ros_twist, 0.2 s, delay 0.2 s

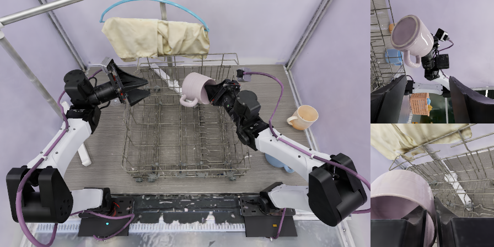R 380 -91 266, 92 40 -2, 33 -77 -55, 10. L 324 131 336, 46 -89 0, -11 -6 99, 66. Camera -112 -6 856, 50 1 -87, -1 -100 -1

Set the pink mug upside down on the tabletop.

right_twist: {linear: {x: -0.011, y: 0.071, z: 0.021}, angular: {x: 0.17, y: -0.24, z: 0.03}}
right_gripper: {position: 0.000}
left_twist: {linear: {x: 0.001, y: 0.000, z: 0.002}, angular: {x: 0.01, y: -0.01, z: 0.01}}
left_gripper: {position: 0.066}
